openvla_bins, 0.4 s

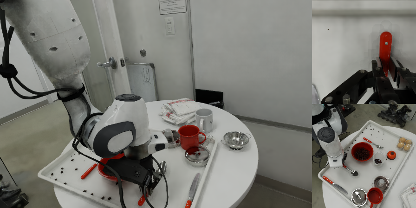R -32 288 673, 12 90 41, -88 -10 47, 14. Camera 576, -14 -89 -43

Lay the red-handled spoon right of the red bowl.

128 129 128 128 128 128 0
